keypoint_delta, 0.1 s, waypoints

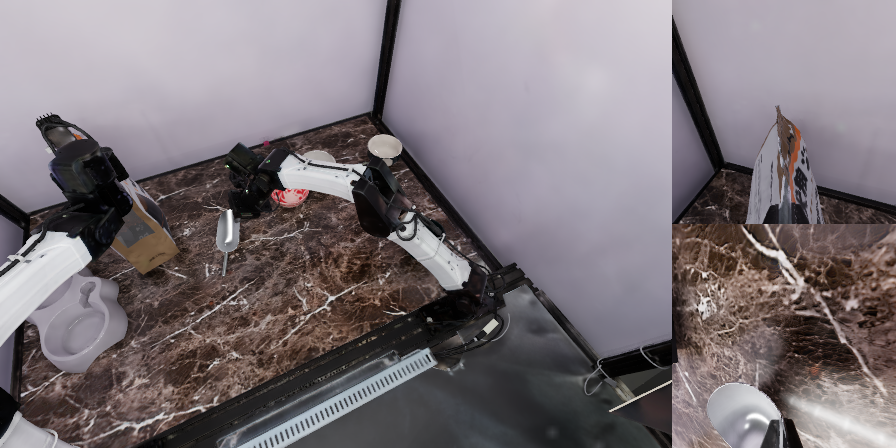R -254 723 494, -56 83 -5, 74 52 43, 4. L -497 461 458, -69 13 71, 72 3 70, 9. Camera 779, 1 83 55, 100 -1 0

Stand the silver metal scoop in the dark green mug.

R508463498494496508486492504 L513522492492499493505498505
